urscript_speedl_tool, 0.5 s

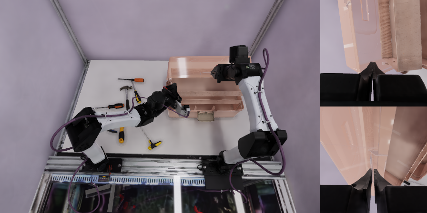R 251 636 575, -1 75 66, 0 66 -75, 4. L 66 684 538, 69 13 71, -9 99 -10, 0. Camera 944, -1 85 52, 100 1 0

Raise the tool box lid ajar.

speedl(in_tool([0.000, 0.000, 0.000, 0.00, 0.00, 0.00]), a=5) # right
rq_move(255) # right
speedl(in_tool([0.002, -0.027, 0.034, 0.01, 0.01, 0.00]), a=5) # left
rq_move(255) # left
